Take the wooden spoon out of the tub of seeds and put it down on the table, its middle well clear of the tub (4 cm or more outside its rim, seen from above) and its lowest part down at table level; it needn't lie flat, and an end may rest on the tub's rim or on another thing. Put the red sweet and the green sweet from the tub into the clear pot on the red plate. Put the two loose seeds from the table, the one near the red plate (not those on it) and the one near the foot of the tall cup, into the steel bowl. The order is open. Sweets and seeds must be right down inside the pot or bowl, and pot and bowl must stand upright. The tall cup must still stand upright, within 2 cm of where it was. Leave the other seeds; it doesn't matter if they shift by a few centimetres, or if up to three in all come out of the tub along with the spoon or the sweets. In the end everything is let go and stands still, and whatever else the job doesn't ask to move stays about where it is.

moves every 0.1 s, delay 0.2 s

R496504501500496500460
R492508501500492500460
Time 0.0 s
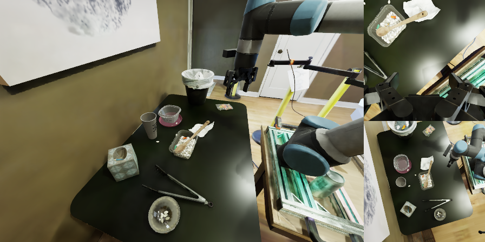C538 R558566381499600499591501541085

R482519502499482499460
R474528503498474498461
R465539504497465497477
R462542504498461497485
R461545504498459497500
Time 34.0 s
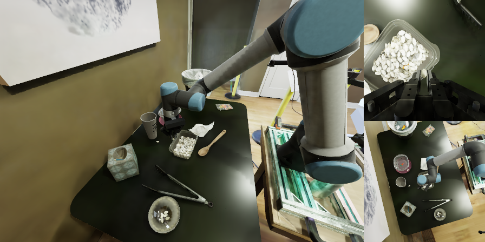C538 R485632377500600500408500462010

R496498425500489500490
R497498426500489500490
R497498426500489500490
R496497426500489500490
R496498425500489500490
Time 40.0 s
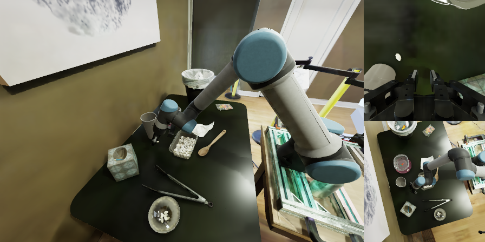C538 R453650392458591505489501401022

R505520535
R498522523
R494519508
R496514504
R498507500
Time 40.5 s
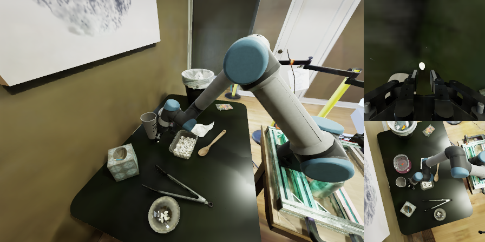C538 R455657404459591506487501401022

R498503500
hold
hold
R500502498
R500502498
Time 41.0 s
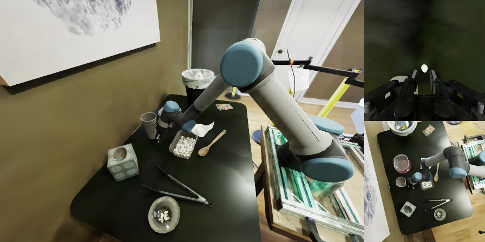C538 R454659405459591506487501401022

hold
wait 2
R500500499499500500478
R500500499499500500478
R500500500500500500478
R500500500500500500491
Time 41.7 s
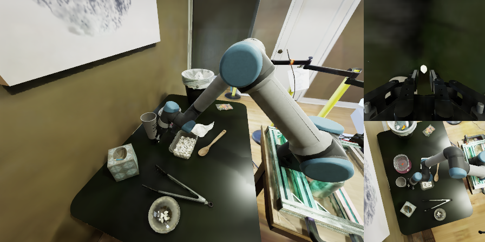C538 R454659404459591506487500401009

R500500500500500500491
R500500500500500500491
R502496500
R504492500
R510478499
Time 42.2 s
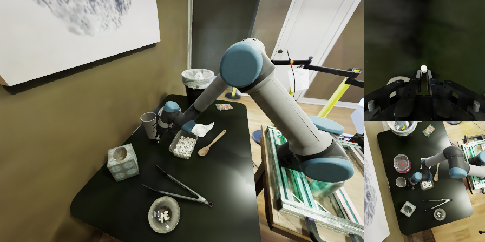C538 R454659404458591506487500401010

R514467499
R515465499
R511472500
R506484502
R503491502
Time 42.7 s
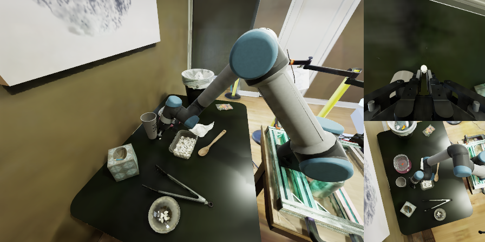C538 R459649403459591506487500401010

R501496502
R500496502
R500496502
R500496502
R500497502
R500498502
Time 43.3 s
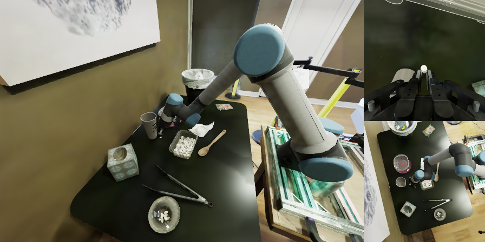C538 R460647403459591506487500401010

hold
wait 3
R501498493
R502496487500500499491
R506491469499500496491
R509488455499500494491
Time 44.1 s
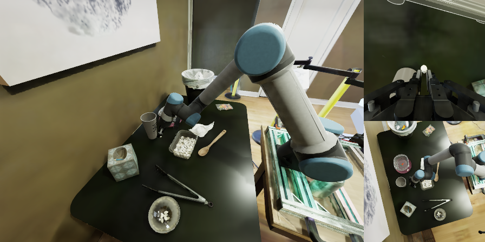C538 R460646402459591506487501401010

R512484438499500493491
R513482432499500493491
R514481428499500492491
R515481428499500492491
R515484428499500492491
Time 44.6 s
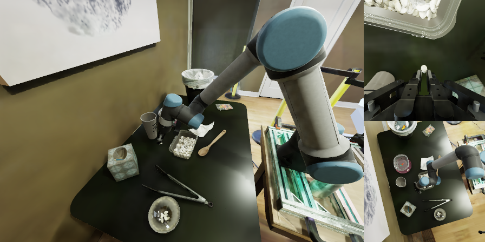C538 R465639377468595504487500401010

R515485427499500492491
R515488426499500491491
R515489426499500491491
R514491426499500491491
R514492426499500492491
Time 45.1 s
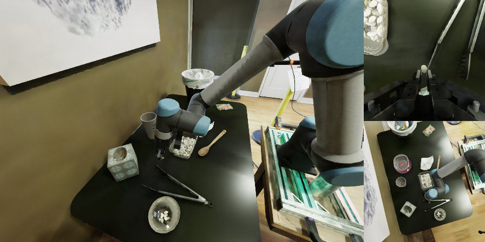C538 R472632345481598503487500401010

R514494426499500492491
R514496426499500492491
R513505430499499492491
R512514433499499492491
R510532447499500494491
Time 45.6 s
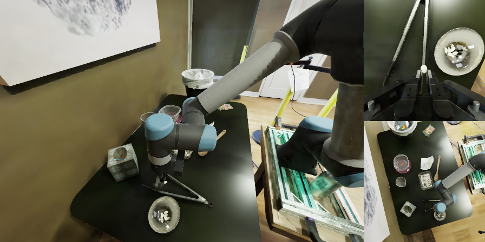C538 R478629312494600501487500401010

R508544459500500495491
R505554478
R503554488
R501543496
R502532497
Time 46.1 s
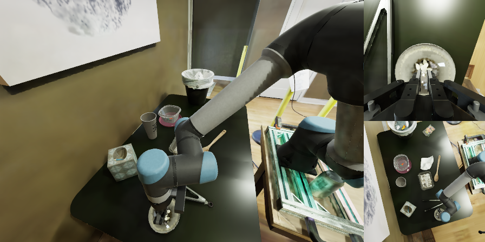C538 R481647297500600500487500401010

R503517498
R503510498
R503505498500500499514
R502504498500500499512
R502504498500500500512
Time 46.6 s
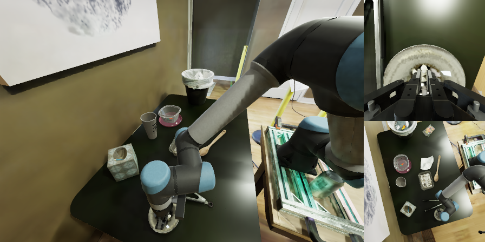C538 R481654296500600500487500401010

R502504498
R501503499
R501502500
hold
hold
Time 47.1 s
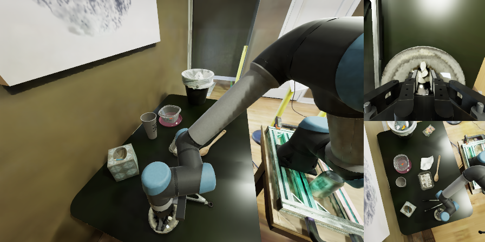C538 R481654296500600500487500401021

R500492500
R500483500
R500460500
R499443500
R498430500
R498430500
R498445500
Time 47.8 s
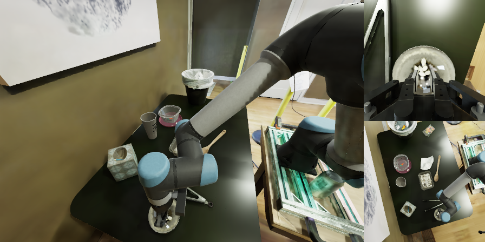C538 R482638296501600500487500401021

R499460500
R499480500
R499488500
R499495500
R499496500
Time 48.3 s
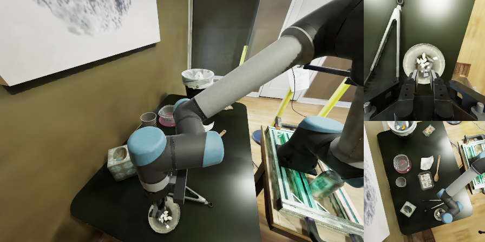C538 R482623296500600500487500401021

R499497500
hold
hold
hold
hold
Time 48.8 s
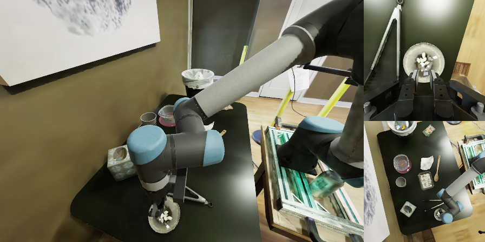C538 R481622296500600500487500401021

hold
hold
hold
hold
hold
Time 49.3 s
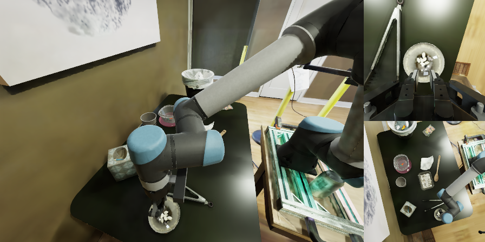C538 R481622296500600500487500401021

hold
hold
hold
hold
hold
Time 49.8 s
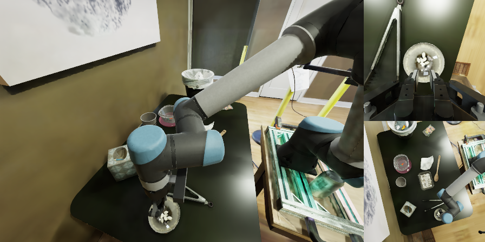C538 R481622296500600500487500401021

done
